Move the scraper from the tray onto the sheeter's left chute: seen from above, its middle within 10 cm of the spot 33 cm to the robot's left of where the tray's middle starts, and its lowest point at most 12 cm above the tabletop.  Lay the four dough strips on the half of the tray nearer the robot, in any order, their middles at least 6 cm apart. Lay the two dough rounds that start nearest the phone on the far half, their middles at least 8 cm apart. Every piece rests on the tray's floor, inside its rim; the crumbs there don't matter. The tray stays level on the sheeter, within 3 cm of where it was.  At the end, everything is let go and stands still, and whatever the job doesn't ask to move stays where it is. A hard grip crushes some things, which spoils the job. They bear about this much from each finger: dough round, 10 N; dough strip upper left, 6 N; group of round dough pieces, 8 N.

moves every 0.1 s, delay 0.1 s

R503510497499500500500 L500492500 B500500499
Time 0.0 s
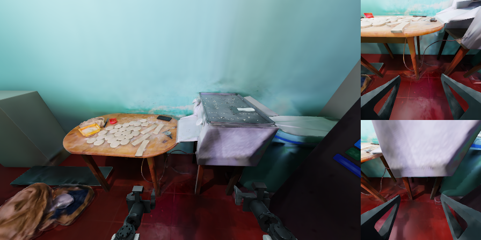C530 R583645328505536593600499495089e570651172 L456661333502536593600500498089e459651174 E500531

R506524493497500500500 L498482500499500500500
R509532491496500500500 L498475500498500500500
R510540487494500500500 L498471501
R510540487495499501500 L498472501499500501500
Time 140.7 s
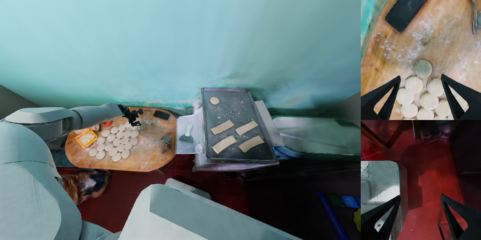C559 R598793189512594533594500466089e554643149 L406709376531594514537501407089e376584289 E518558

L498516498e508514500
L499514497e507513499
L499511494
L499509494
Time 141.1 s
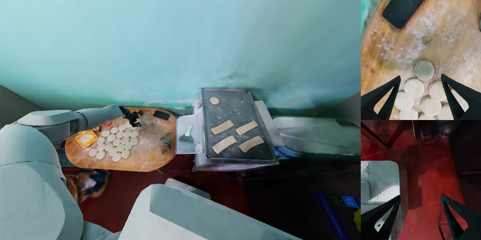C559 R598793189512594533594500466089e554643149 L405714376532594514538501407089e378589289 E518558

L499507498
L500507499
L501508498
L501508498
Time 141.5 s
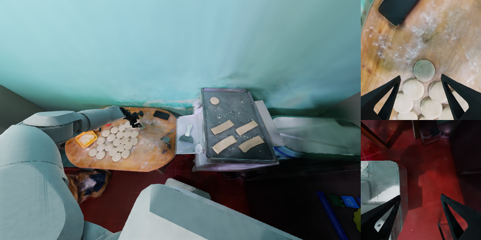C559 R598793189512594533594500466089e554643149 L405717376532594514538501407089e380591290 E518558

L500507497
L500503497
L500501497
L500500498
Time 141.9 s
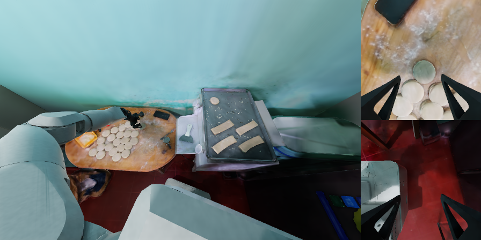C559 R598793189512594533594500466089e554643149 L405719376532594514538501407089e381592290 E518558

L500500498
L500500498
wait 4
L500509497
L501517494
L503515494
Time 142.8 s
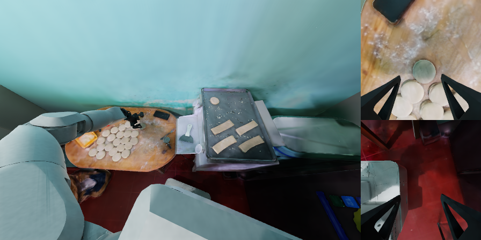C559 R598793189512594533594500466089e554643149 L404721375531594513537500407089e382594290 E518558

L504513496
L502511500
L500510501
L502506500
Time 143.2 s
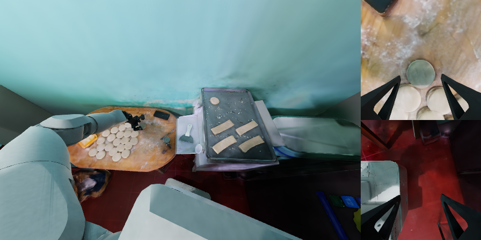C559 R598793189512594533594500466089e554643149 L405727374531594513537500407089e385597290 E518558

L502505499
L500505500
L500506501
L500507500
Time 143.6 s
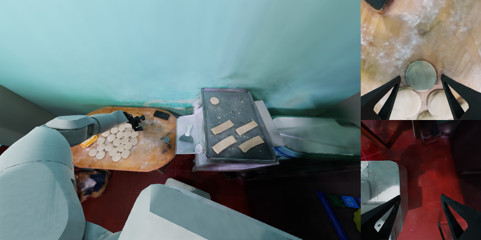C559 R598793189512594533594500466089e554643149 L405729374531594513537500407089e387599291 E518558

L502507500
L502505500
hold
L502501500
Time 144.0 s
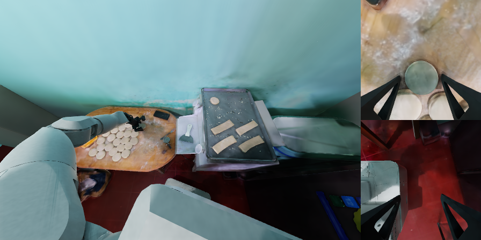C559 R598793189512594533594500466089e554643149 L405731374532594512537500407089e389601291 E518558

L502501500
hold
L502501500
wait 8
L502500500500500500473
L502500500500500500473
L502500498499501500486
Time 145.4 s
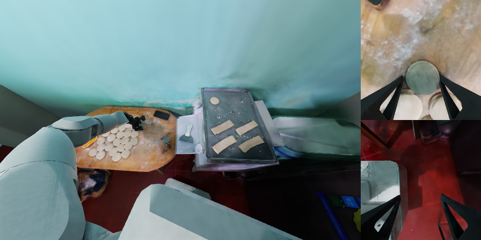C559 R598793189512594533594500466089e554643149 L405731374532594514537501407063e389601291 E518558

L501500498
L501500498
L501500498
L501493499
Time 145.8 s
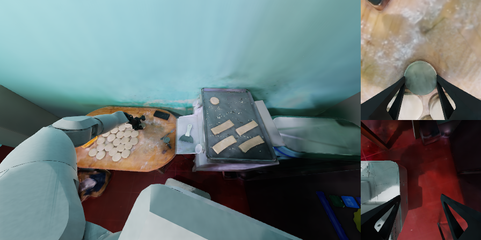C559 R598793189512594533594500466089e554643149 L405731374532594513537501407063e389601291 E518558

L501486498
L500477500
L492470504
L487468508502498501500
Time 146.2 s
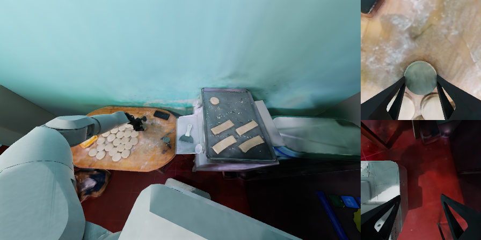C559 R598793189512594533594500466089e554643149 L409727370533594509535497406063e385597290 E518558

L488470509503498501500
L492481507
L496489506
L497494505
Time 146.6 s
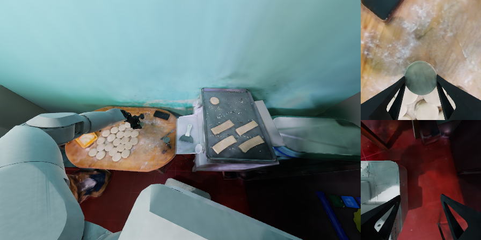C559 R598793189512594533594500466089e554643149 L406720371532594511536499407063e380592289 E518558

L497495505
L497495505
L496495505
L497496505
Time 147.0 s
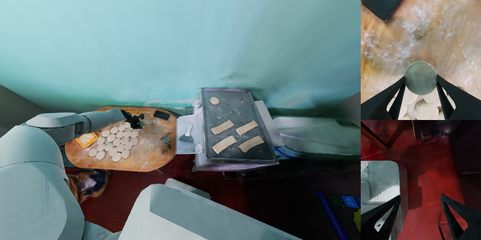C559 R598793189512594533594500466089e554643149 L406720371532594511536499407063e380592289 E518558

L497496503
L498497502
L497498501
hold
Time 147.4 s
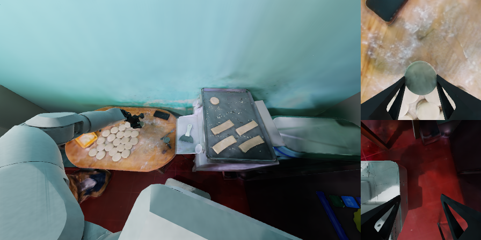C559 R598793189512594533594500466089e554643149 L406720372532594512537500407063e380591289 E518558

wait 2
L510492500
L520485501
L535474502500499499500
L542468503500498500500
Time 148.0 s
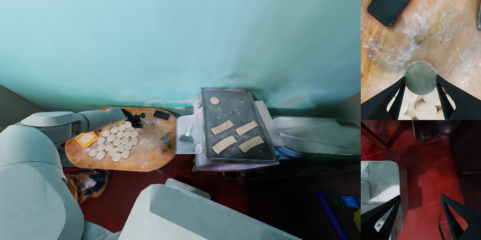C559 R598793189512594533594500466089e554643149 L410716372531594512537499407063e378589289 E518558

L548464502500498499500
L549463502500497499500
L549463500500497499500
L549464500500497499500
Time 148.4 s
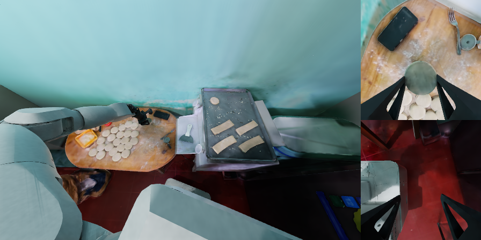C559 R598793189512594533594500466089e554643149 L431702373530594513542500409063e376584289 E518558

L549464500500497499500e499498500
L549464500500497499500e502501501
L549468496500496499500
L549473491498496500500
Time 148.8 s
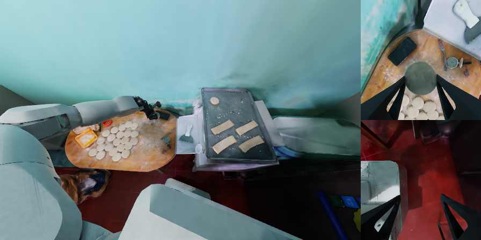C559 R598793189512594533594500466089e554643149 L448687375530594517547501412063e376582290 E518558

L552469496499497500500
L557464500500497499500
L553465501500497498500
L547471498500498498500
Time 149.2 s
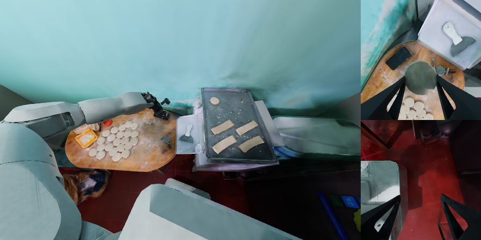C559 R598793189512594533594500466089e554643149 L469673374528594518553500415063e380584294 E518558

L539478497500498499500
L536480497499498500500
L536483496e515500515
L538483497499499499500e516492520
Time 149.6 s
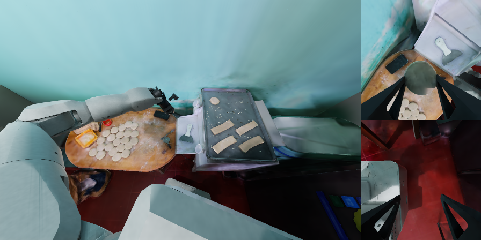C559 R598793189512594533594500466089e554643149 L480667373527594519556500417063e384585298 E518558

L539479501500498499500
L539476505501498499500
L541478505
L541481502501499499500
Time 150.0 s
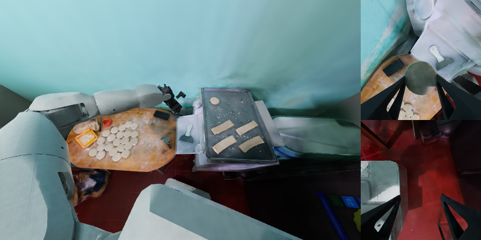C559 R598793189512594533594500466089e554643149 L493661373526595519559500420063e391582305 E518558

L541485500501498499500
L541488499
L541493497499499499500e528496520
L541494498e530495520
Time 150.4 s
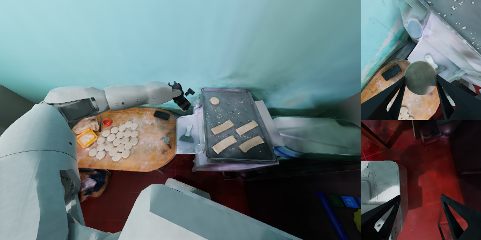C559 R598793189512594533594500466089e554643149 L509657372526595520562499422063e401581313 E518558

L542490503501498499500
L543491504
L543498498500499499500e533496518
L542500497499499499500e534492518
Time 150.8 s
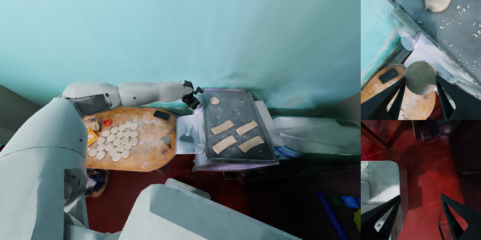C559 R598793189512594533594500466089e554643149 L524655373525594521565500424063e413581319 E518558

L542496500500499500500
L544492506502498499500
L543497500
L542501496499499499500e536495512
